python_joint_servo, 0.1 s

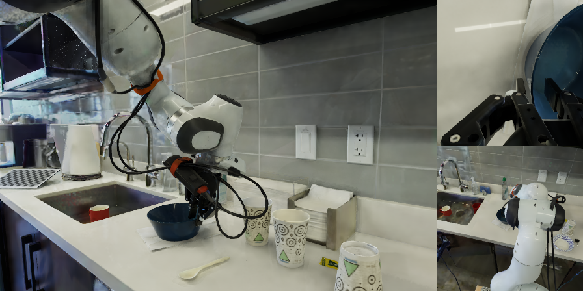R joints -6 21 14 -112 25 135 -4, 619 147 71, 4 39 -92, 10 91 39, 25. Camera 102 -410 343, 74 67 -10, 67 -74 -2
arm.servo_j([-0.112, 0.366, 0.247, -1.952, 0.441, 2.348, -0.069])
arm.gripper.move(0.025)

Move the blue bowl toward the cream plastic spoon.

arm.servo_j([-0.104, 0.363, 0.250, -1.976, 0.442, 2.375, -0.069])
arm.gripper.move(0.023)
